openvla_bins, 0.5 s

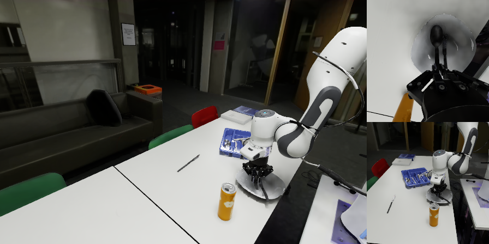R 334 269 841, 8 89 46, 96 5 -27, 13. Camera 638, 3 -92 -40

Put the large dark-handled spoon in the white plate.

127 138 132 128 128 128 1
